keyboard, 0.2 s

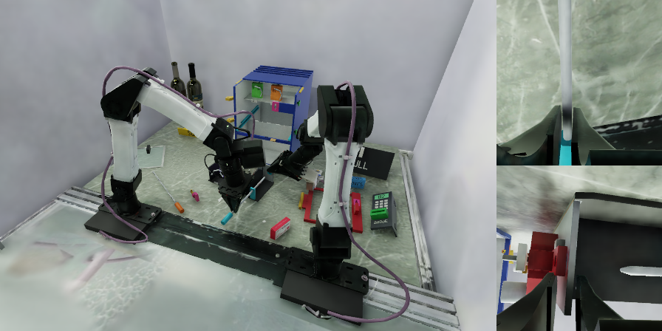R 85 571 786, -50 83 26, -37 7 -93, 9. L -41 580 605, 18 97 18, 84 -6 -53, 6. Camera 627, 0 58 82, 100 0 0

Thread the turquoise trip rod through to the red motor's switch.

R> x1 L> d3 w4 x6
